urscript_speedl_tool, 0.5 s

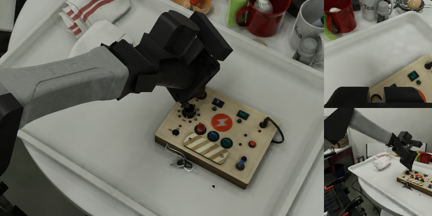R 71 765 493, 65 68 35, 48 0 -88, 0. Camera 817, 0 86 52, 100 0 0

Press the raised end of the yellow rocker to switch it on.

speedl(in_tool([-0.028, 0.004, 0.005, -0.01, -0.02, 0.02]), a=5)
rq_move(255)
